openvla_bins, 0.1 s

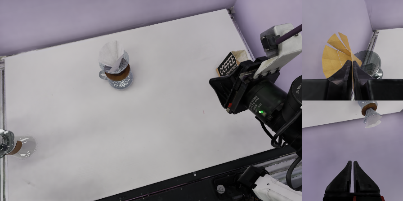R 141 -44 414, -43 -64 64, -90 26 -35, 3. L -438 138 438, -60 -78 18, 73 -44 52, 0. Camera 781, 0 -32 -95

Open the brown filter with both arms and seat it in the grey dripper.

128 128 128 128 128 128 9 128 128 128 128 128 128 0
